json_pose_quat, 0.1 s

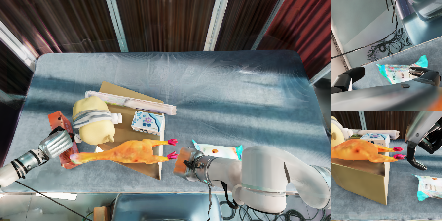R 276 -114 246, -28 -48 -83, 40 73 -56, 71, tips 1 83 130, -8 142 145, -16 79 91, -33 80 78, -49 79 65. L 485 420 75, 50 37 -79, 53 -85 -6, 48, tips -11 92 125, 2 131 151, 11 78 90, 26 80 78, 42 87 67. Camera 180 -25 856, 47 1 -88, -3 -100 -2
{"right": {"position": [0.276, -0.114, 0.246], "rotation": [0.079, -0.242, -0.926, 0.279], "gripper": 0.071, "thumb": [0.001, 0.083, 0.130], "index": [-0.008, 0.142, 0.145], "middle": [-0.016, 0.079, 0.091], "ring": [-0.033, 0.080, 0.078], "little": [-0.049, 0.079, 0.065]}, "left": {"position": [0.485, 0.420, 0.075], "rotation": [0.118, -0.912, -0.249, -0.306], "gripper": 0.048, "thumb": [-0.011, 0.092, 0.125], "index": [0.002, 0.131, 0.151], "middle": [0.011, 0.078, 0.090], "ring": [0.026, 0.080, 0.078], "little": [0.042, 0.087, 0.067]}}

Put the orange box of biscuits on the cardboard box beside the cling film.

{"right": {"gripper": 0.070, "thumb": [0.000, 0.083, 0.130], "index": [-0.008, 0.143, 0.145]}, "left": {"position": [0.487, 0.421, 0.084], "rotation": [0.119, -0.911, -0.252, -0.304], "gripper": 0.000}}
